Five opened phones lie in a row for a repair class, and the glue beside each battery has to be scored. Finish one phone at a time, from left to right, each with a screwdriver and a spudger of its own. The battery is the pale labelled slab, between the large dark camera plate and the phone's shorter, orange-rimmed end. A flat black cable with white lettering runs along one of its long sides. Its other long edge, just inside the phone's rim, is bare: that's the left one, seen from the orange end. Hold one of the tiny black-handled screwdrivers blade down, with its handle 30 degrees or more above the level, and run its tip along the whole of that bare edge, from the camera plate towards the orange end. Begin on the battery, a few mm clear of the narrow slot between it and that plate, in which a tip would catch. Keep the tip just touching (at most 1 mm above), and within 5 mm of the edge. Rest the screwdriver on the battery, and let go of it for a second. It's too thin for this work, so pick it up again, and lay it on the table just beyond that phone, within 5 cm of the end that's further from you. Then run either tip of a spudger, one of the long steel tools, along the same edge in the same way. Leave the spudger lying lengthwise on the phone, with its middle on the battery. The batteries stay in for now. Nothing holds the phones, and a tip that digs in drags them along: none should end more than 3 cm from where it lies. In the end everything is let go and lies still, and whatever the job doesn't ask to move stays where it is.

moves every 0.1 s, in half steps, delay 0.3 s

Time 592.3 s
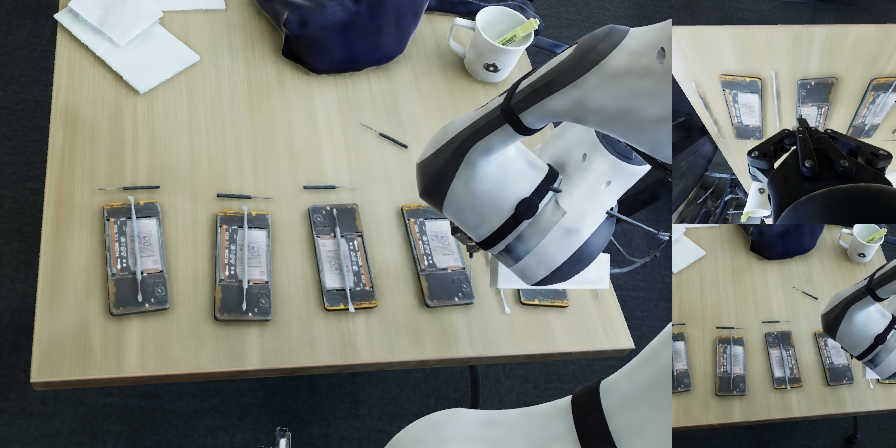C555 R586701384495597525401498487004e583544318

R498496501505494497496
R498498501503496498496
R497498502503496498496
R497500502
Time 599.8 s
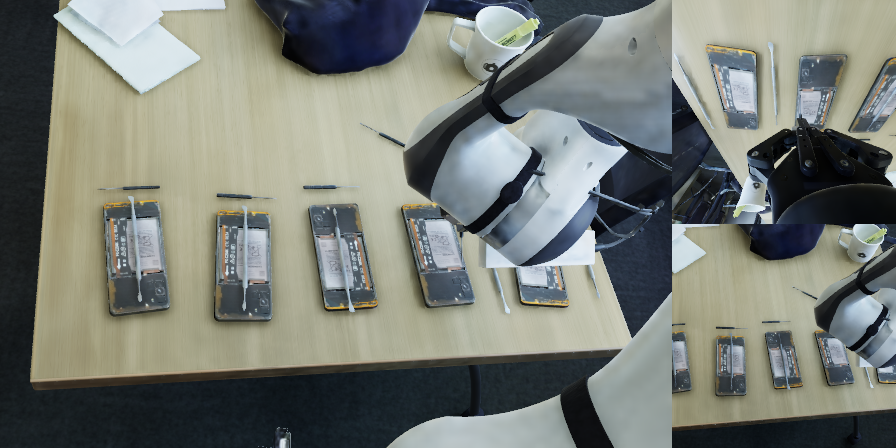C555 R584702393496596527401500484004e580547322

R499500503
R499500503
R499500503
R498500504
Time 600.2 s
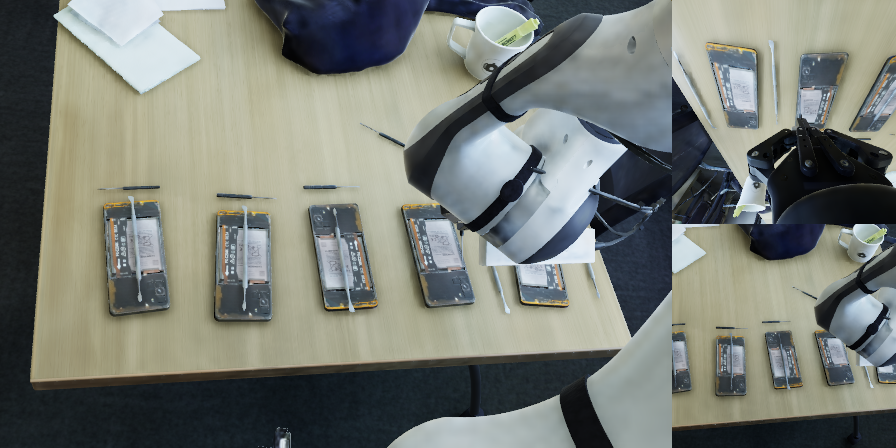C555 R584702394496596527401500484004e580547322

R499500506
R499500506
R501500504
R499502503
R499502503
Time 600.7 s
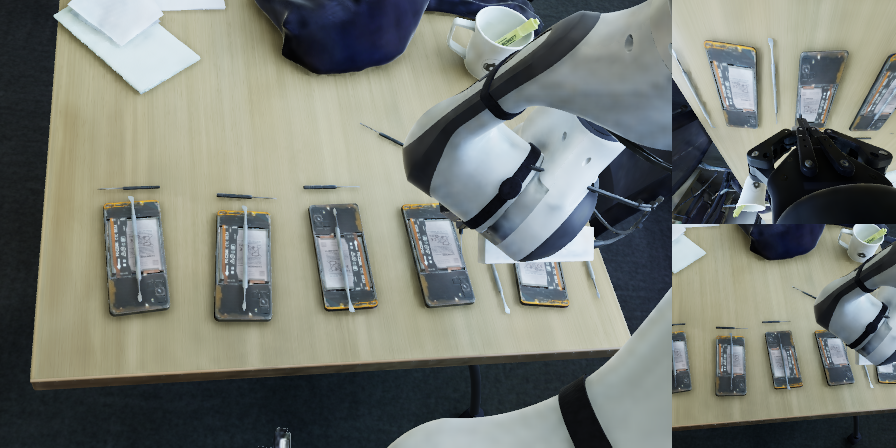C555 R584702394496596527401500484004e580548322

R499500503
R501500504
R501500504
R501500504
R499500503
